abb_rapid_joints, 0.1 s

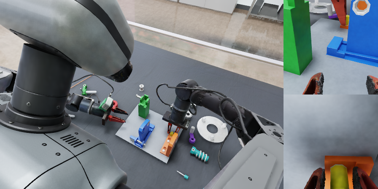R joints 21 154 -81 -7 -89 73, 375 -136 39, -25 -1 -97, 2 -100 0, 21. L joints 9 128 -68 56 -13 -9, 325 82 59, 29 -94 -16, -95 -30 3, 33. Camera 4 -197 696, 57 33 -76, 50 -87 0
T_ROB_R: MoveAbsJ [21.2,154.3,-81.3,-6.8,-88.9,72.8], vmax, fine, tool0;
T_ROB_R: g_MoveTo 21.0;
T_ROB_L: MoveAbsJ [9.3,128.5,-67.7,55.8,-13.1,-8.7], vmax, fine, tool0;
T_ROB_L: g_MoveTo 33.4;

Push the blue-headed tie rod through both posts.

T_ROB_R: MoveAbsJ [22.3,154.0,-81.0,-5.6,-89.1,73.2], vmax, fine, tool0;
T_ROB_R: g_MoveTo 28.1;
T_ROB_L: MoveAbsJ [13.4,118.3,-65.9,57.8,-19.7,-10.5], vmax, fine, tool0;
T_ROB_L: g_MoveTo 34.3;
